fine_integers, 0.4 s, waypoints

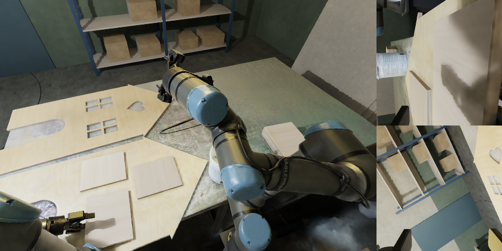R 439 -159 680, 96 7 -28, -28 44 -85, 87. L 318 259 74, -1 -90 -44, 0 44 -90, 87. Camera -119 -40 1016, 65 -24 -72, -35 -94 0
43875,-15946,67963,-10517,15991,-7048,8719,31850,25929,7424,-22,-26579,16604,8673

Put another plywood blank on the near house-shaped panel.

43874,-15944,67950,-10522,15991,-7050,8755,31846,28017,6853,-13,-27486,15053,8720
